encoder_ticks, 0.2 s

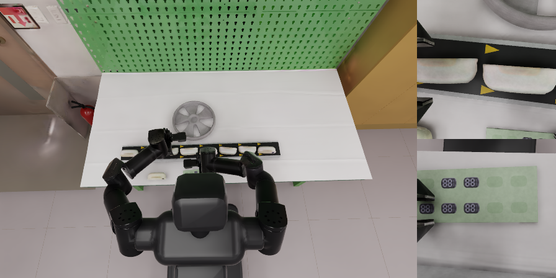R joints -54 -9 101 -72 -18 57 36, 384 -13 19, 0 0 -100, 100 7 0, 20. L joints -46 33 -70 -79 -18 48 -71, 488 216 106, 0 -3 -100, -99 -13 0, 63. Camera -23 -20 1427, 40 -1 -92, 0 -100 1
1432,1951,3200,1228,1844,2698,2459,20,1523,2423,1256,1152,1838,2599,1244,63

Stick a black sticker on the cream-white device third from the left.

1438,1957,3203,1240,1847,2691,2457,20,1523,2423,1256,1152,1838,2599,1244,64
